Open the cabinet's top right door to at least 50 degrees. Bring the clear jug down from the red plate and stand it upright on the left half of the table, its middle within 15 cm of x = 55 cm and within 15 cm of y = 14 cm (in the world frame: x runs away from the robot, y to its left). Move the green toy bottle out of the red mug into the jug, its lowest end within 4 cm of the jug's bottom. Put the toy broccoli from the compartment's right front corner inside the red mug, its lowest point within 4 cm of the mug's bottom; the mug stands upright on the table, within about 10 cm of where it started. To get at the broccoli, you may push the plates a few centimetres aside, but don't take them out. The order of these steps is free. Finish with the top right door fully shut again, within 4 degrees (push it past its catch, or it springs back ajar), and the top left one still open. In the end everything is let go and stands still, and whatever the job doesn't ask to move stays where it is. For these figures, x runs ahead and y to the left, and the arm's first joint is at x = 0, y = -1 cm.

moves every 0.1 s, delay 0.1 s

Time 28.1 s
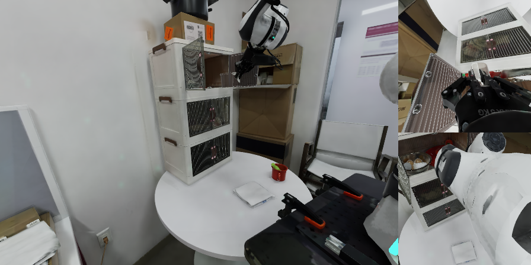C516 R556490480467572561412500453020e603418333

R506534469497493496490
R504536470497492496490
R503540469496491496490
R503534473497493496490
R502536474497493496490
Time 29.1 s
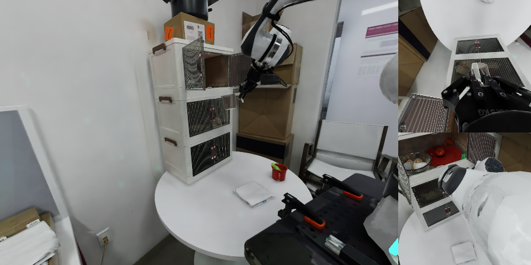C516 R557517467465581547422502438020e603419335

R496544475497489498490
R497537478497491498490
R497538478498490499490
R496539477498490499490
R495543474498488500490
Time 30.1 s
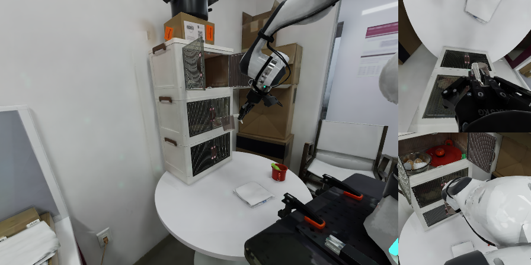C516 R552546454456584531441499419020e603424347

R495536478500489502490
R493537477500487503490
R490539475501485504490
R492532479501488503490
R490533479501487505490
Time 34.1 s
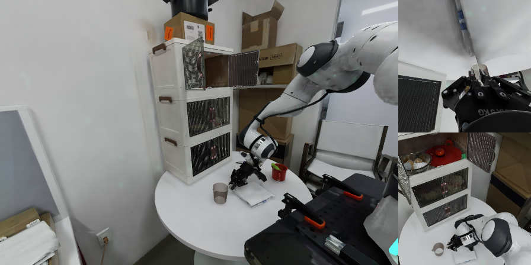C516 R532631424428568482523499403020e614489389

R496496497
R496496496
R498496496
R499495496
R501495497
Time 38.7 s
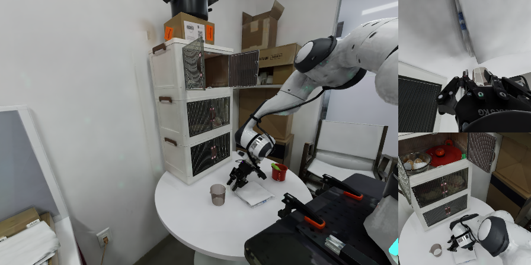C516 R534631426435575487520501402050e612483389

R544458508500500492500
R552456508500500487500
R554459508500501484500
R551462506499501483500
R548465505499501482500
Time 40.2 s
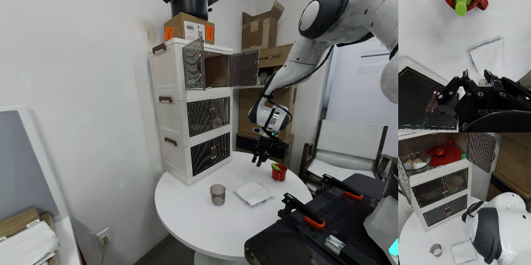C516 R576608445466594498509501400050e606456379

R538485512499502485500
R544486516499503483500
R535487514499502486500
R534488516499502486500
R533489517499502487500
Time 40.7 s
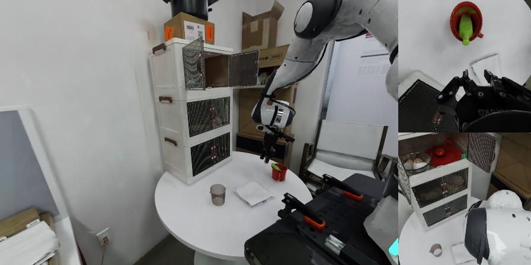C516 R589607450479598500505501400050e602454378

R534490518499503486500
R532492517499503487500
R524494514499502489500e490503501
R520496513499501490500
R517497512499501491500
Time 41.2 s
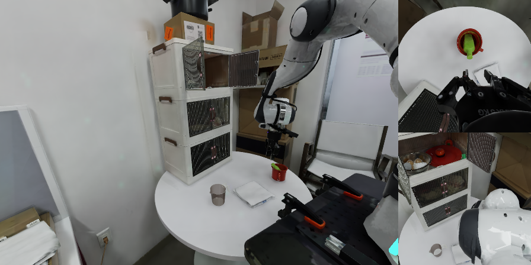C516 R599605455490599500502500400050e600455378

R517496511499501492500
R516496511500500492500
R514495510500500492500
R513494510499500492500
R513494510499501492500
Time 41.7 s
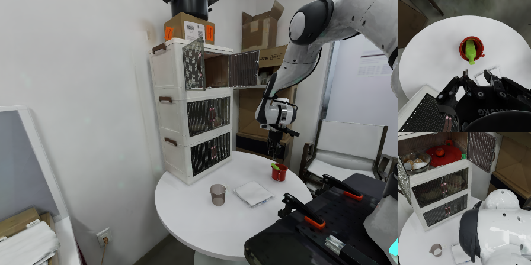C516 R603606457493600500501500400050e599456379

R512494510499501492500
R510494508500500493500
R507494507500500494500
R505494505500499495500
R505494506500499495500
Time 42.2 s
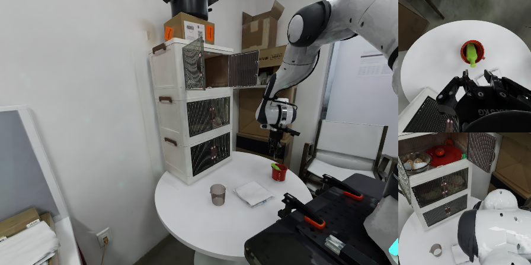C516 R605606457495600500500500400050e598457379

R505494506500499495500
R505494506500499495500
R504494505500500495500
R501496502499500497500
R500498500
hold
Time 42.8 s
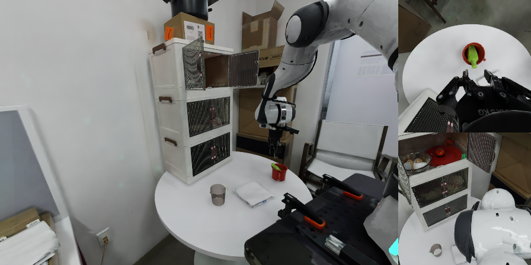C516 R606604459500600500501500400050e597457379

hold
R502501500
hold
hold
hold
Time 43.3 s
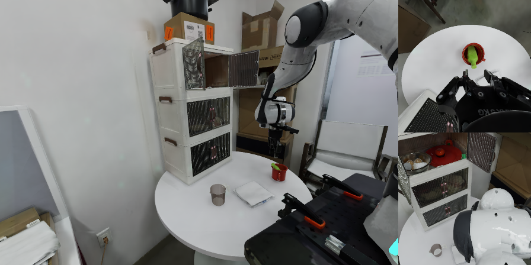C516 R606605459500600500501500400050e596458379

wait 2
R501513499500498500500
R502523498500497500500
R502526498500496501500
R502528500501496501500
R501526503502496501500
R500522504502496501500
R498518504503497502500
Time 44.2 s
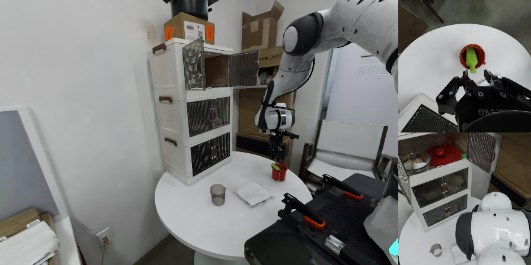C516 R608614457501600498503498400050e597463382

R497514505503497502500
R497512504502498502500
R498508504502498502500
R498507504502498502500
R498508504502498502500
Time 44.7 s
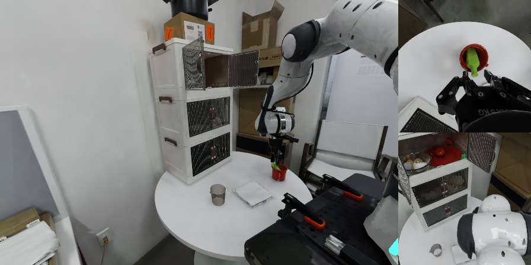C516 R608618457501600498503498400050e597467384

R497507503502498502500
R497506503502498502500
R497506503502498502500
R497504503503498502500
R498502503503498502500
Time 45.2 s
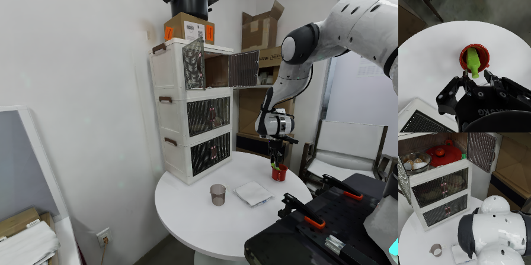C516 R608620457501600498504498400050e597468384

R498501503503498502500
R498501502502498502500
R497501502502498502460
R497501501502499501460
R498500500501500501460
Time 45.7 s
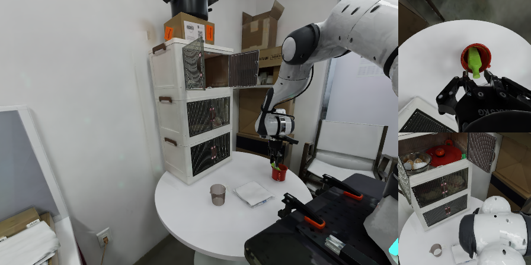C516 R608620458500600500505500400035e598468385

R499500499500500500464
R499500498500500500478
R499500498500500500478
R499500498500500500478
R499500498
R499500498
R499500498
R499499498
R499499498
R499499498
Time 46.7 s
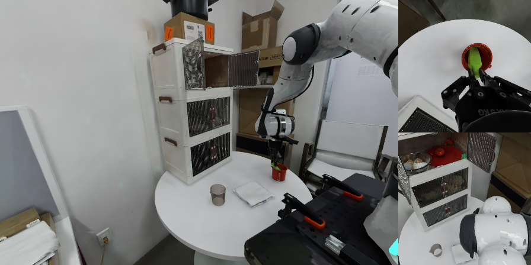C516 R608621459500600500506500400021e598469385

R499499498
R499499498
R499499498
R499499498
hold
R497490499
R494481499
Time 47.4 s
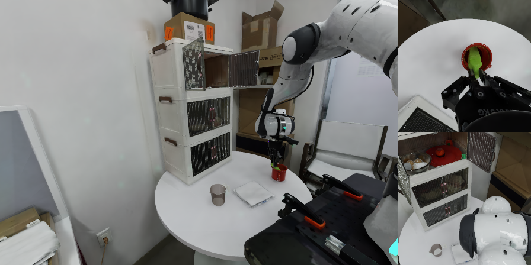C516 R607621458500600500506500400021e598467384

R493471500
R492462501
R492448501
R492439500
R490432498
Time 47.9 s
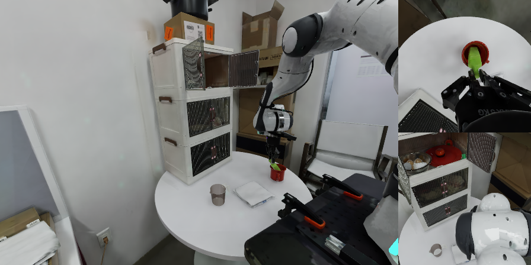C516 R603610458499600501508501400021e596460380

R488429496
R479435490499503501490
R471443485499502502490
R465462480499502503490
R463478477499502503490
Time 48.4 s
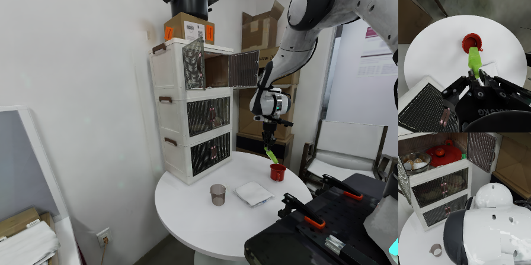C516 R592589455496600500507501400021e593446371

R461489477499502504490
R471495485499502503490
R471496489501502503490
R470496490501503504490
R464496488501503505490
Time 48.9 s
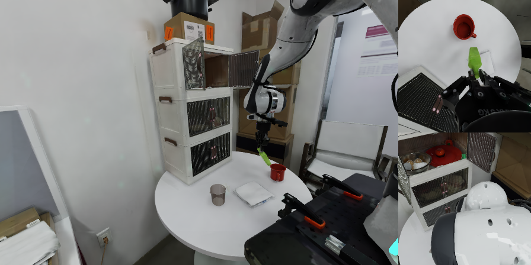C516 R579589446491600498508499400021e591442367

R471494491501503504490
R469493491502503504490
R467493491502503504490
R462493488502503505490
R469493492502502504490e503494495
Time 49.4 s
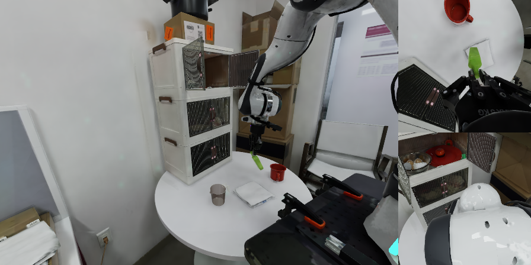C516 R566590439485599497507499400021e589441365

R468493491501502504490e503495496
R467494491501503505490
R463494490501503506490
R472493495501503505490
R471493494501503505490
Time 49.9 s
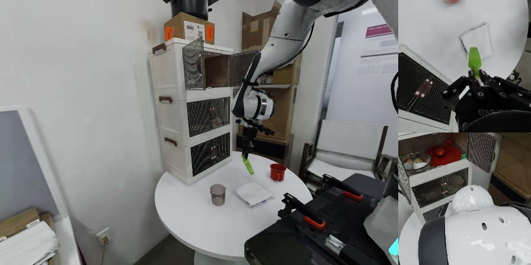C516 R552592432480598497508499400021e587440364

R468493493501503506490
R463494491501503506490
R470494495501503505490
R469495494501503505490
R466496494501503506490
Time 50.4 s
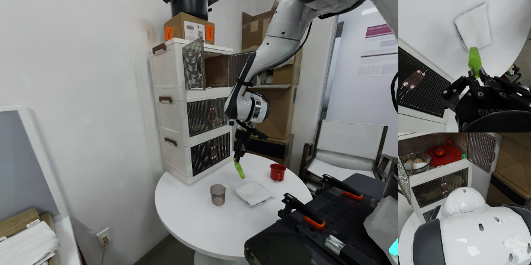C516 R540592425475597497508499400021e585440363

R460497492501503507490
R468497496501502506490
R469499497501502505490
R471500500501502505490
R471501501501502505490
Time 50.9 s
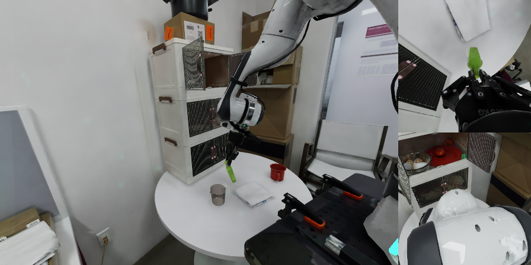C516 R528591418469595497507499400021e584440363

R472501502501502505490
R476501503501502505490
R479501506501502504490
R483500508501502504490
R485499509501502504490
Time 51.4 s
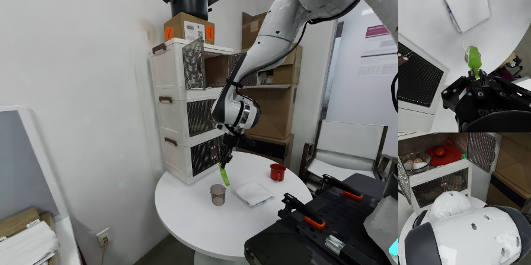C516 R520592413467594497506499400021e582441363

R485499510501502504490
R485499510501501504490
R485499511501501504490
R487499512501501504490
R489498513501502503490
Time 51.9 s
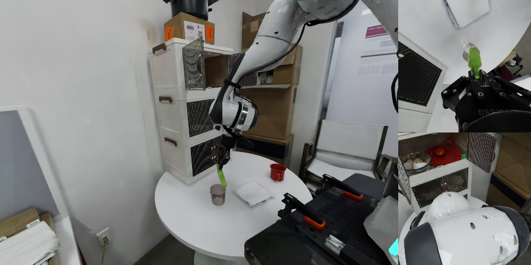C516 R517593411465594497507499400021e581442363

R491498515500502503490
R492498515500502503490
R492498515500502503490
R492498515500502503490
R493498514500502503490
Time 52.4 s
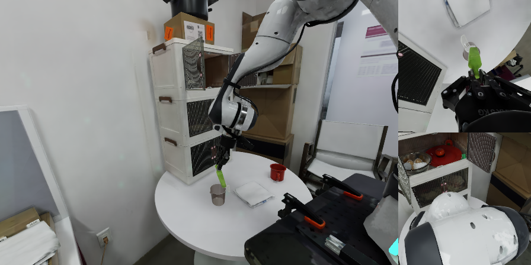C516 R516592413464593498506500400021e582442364

R494500510
R496501505
R498501501
R499500498
R500499497
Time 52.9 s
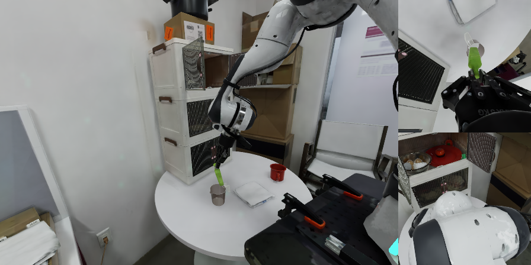C516 R515593416462593498504500400021e583444366

R501498498
R501498498
R502498499
R502498499
R502498499
R502498499
R502498499
R495503495
R488508492
R486518490
R486529491
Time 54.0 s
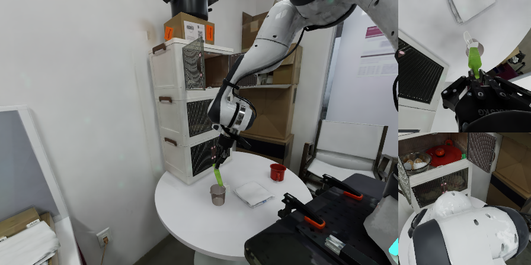C516 R513593414462592497506499400021e582445367

R489541495
R492546500
R493544504
R493539506
R493532506
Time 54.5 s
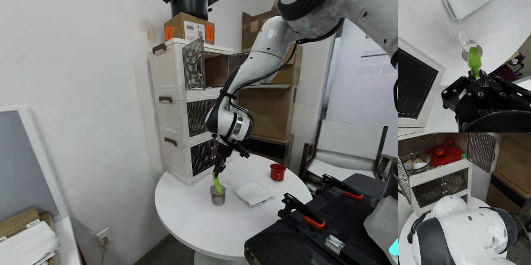C516 R512605411463593496506498400021e579452371

R494525506
R494520506
R495517505
R495516505
R496516504
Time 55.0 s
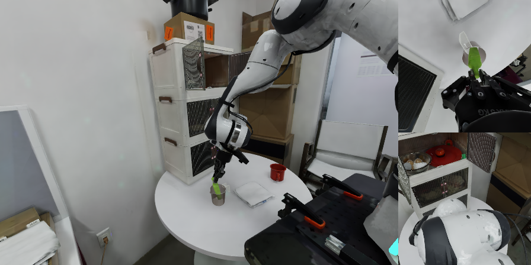C516 R511611412463593496506498400021e578458374

R496517504
R497515504
R497514504
R497512504
R497510503
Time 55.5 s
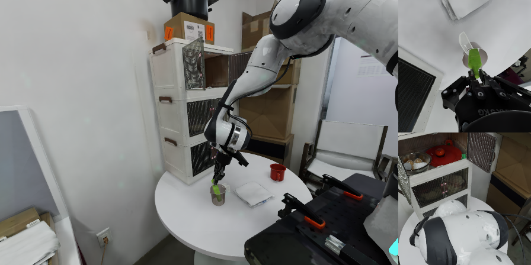C516 R511613412463593496506498400021e578460375

R497509503
R497508503
R497507503
R497507503502501501523
R498507503501501500523
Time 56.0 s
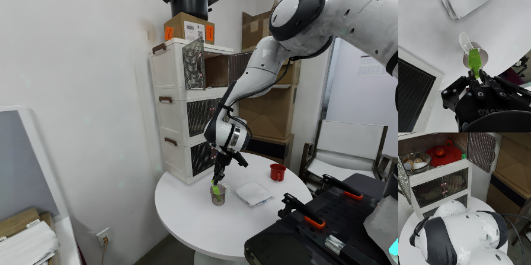C516 R511614412463593497505499400021e578462376

R499506502501500500523
R500503501500500500516
R500501501
hold
R500498500
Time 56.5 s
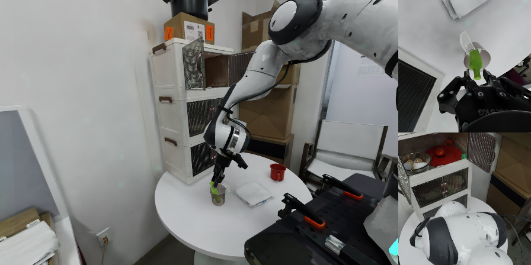C516 R510616413463593498505500400044e578463377

R500498499
R501498499
R501498499
R501498499
R501498499
R501499499
R501499499
R501499499
R501499499
R501499499
R501499499
R501499499
R501499499
R501499499
R501499499
R501499499
R501499499
R501499499
R502483499
R502467500
R505449505500502500500
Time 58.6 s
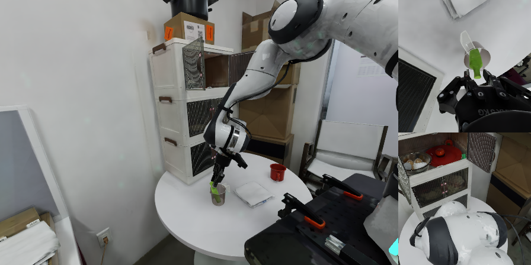C516 R510614413462593498505500400044e578460375

R510438510501505500500
R519433521501510500500
R527434528501514500500
R533437535500518500500
R535439540500520501500
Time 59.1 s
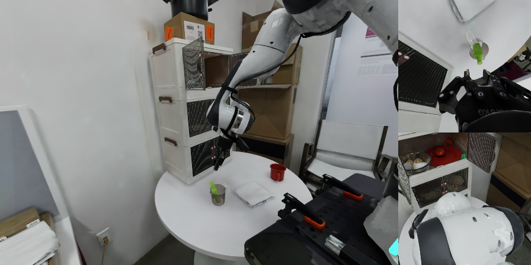C516 R516591422462593503493501400044e583445366

R533440542500522502500
R531440543501522502500
R529440543501522503500
R527440543501522503500
R526440543501522503500
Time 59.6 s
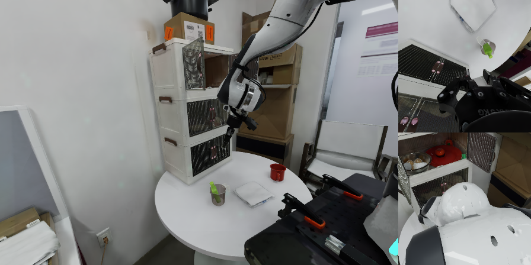C516 R530569439463592514466501406044e589433356

R525440544501522502500
R523440546502521501500
R522439548502521502500
R520440550502520502500
R521440551502520502500
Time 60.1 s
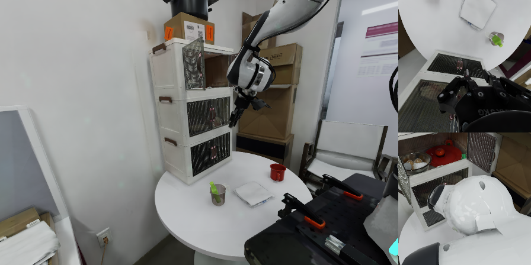C516 R543547454468591524440500420044e594426347

R519439553503520502500
R516438554504520503500
R509435553505520504500
R504432552507520505500
R495429551509521506493
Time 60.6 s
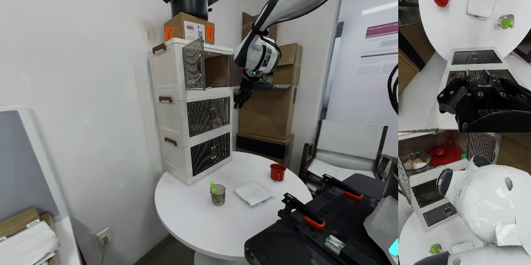C516 R554524471473589536420500440044e596423343

R488427549511521506493
R480426546513521507493
R474425545515521508500
R470429547516520508500
R468433549516520508500
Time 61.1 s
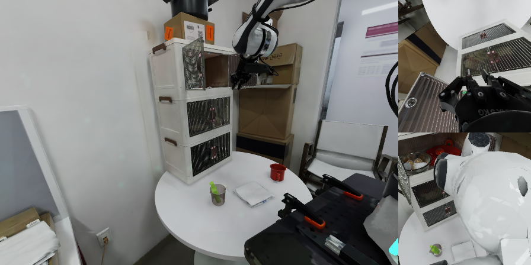C516 R552498485480581554406499466036e596423342

R467451552514518506500
R466468557513516505500
R469485550510510503500
R468499553509508502500
R468506553507506501500
